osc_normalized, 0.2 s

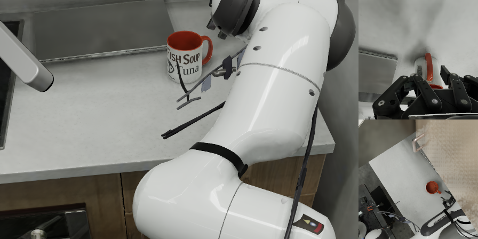R 683 -89 274, -23 48 -84, -90 -44 0, 40. Camera -404 100 990, 74 -7 -67, -9 -100 0

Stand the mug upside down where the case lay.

[-0.015, 0.020, -0.045, 0.000, 0.000, 0.000, 0.18]
